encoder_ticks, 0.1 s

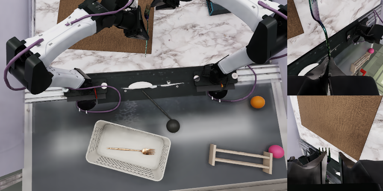R joints 29 85 66 -28 -24 46, 284 -42 173, 33 65 -68, 0 -72 -69, 22. L joints -47 76 58 -33 24 -48, 158 8 164, 9 -68 -72, -16 -73 67, 3. Camera -176 42 849, 14 -1 -99, -8 -100 0
2383,3017,2797,1724,1776,2568,22,1514,2915,2709,1668,2323,1501,3

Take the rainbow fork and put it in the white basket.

2382,3003,2792,1712,1770,2564,22,1432,2868,2689,1571,2267,1546,0
